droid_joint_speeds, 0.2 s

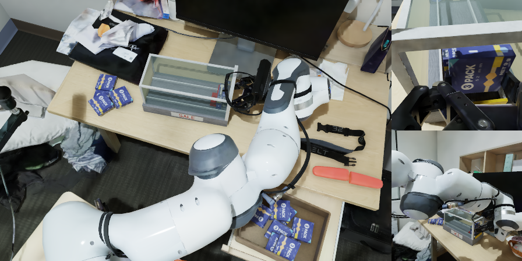R joints -45 85 46 -50 3 95 61, 672 -68 92, -9 86 -51, 100 10 -2, 64. Camera 49 -212 1122, 39 17 -90, 40 -92 0

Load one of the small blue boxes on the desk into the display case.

[-0.01, 0.04, -0.02, 0.00, 0.03, 0.05, -0.01, 0.28]
